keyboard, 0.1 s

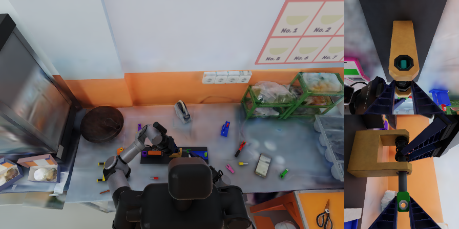R 119 1225 472, -70 0 71, 0 -100 0, 18. L 37 1216 477, 46 89 -1, 1 0 100, 26. Camera 1320, 1 85 53, 100 -1 0

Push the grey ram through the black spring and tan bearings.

R> a2 x18 L> x26
